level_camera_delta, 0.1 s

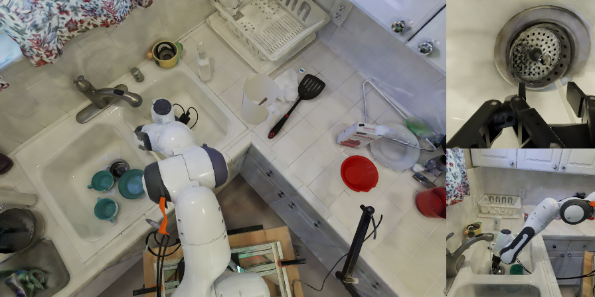R -307 1163 454, -24 96 14, -51 0 -86, 50. Camera 1003, 0 96 28, 100 0 0

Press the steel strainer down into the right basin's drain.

R498506501500500500499
